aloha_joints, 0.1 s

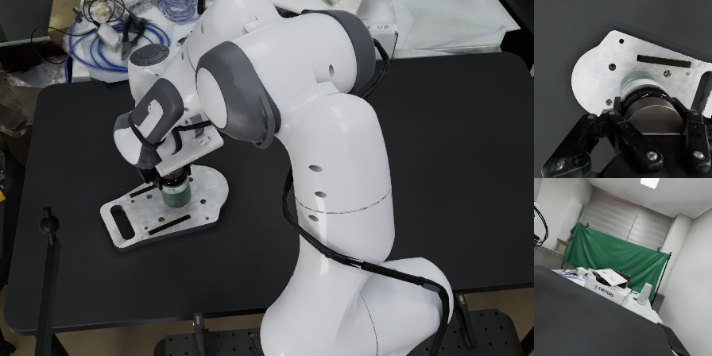R joints 15 26 14 -124 -10 150 6, 486 272 110, -1 0 -100, -50 87 0, 65. Camera -329 148 1179, 60 -6 -80, -9 -100 0
[0.263, 0.460, 0.236, -2.173, -0.182, 2.610, 0.105, 0.73]

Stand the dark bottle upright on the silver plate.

[0.277, 0.473, 0.223, -2.161, -0.188, 2.628, 0.113, 0.28]
